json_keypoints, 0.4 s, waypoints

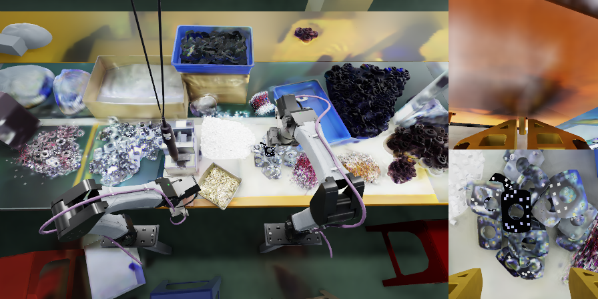R 313 -261 166, 25 0 -97, 1 -100 0, 53. L 182 158 24, 48 17 -86, -34 94 0, 3. Camera -123 -38 952, 46 -1 -89, -1 -100 1
{"right": {"points": [283.5, -261.2, 282.5, 312.8, -224.9, 166.1, 313.3, -297.7, 166.3]}, "left": {"points": [124.0, 137.1, 127.2, 178.3, 168.6, 24.3, 186.1, 147.3, 24.3]}}

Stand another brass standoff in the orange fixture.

{"right": {"points": [283.4, -261.3, 282.5, 312.9, -225.1, 166.1, 313.3, -297.9, 166.3]}, "left": {"points": [123.7, 137.8, 128.1, 176.1, 174.3, 25.0, 187.7, 141.8, 25.1]}}
